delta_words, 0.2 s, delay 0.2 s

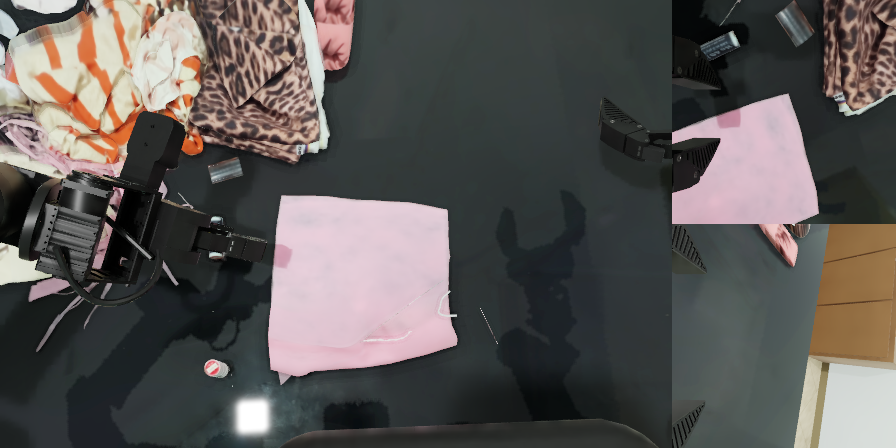R 360 628 357, -25 56 79, 95 -2 31, 108. L -121 728 191, 41 91 13, 86 -33 -38, 48. Camera 815, 0 96 28, 100 0 0

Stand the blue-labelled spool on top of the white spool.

L left 50 down 17 away 43 tipnear 26 ccw 23 tipleft 24 open 1
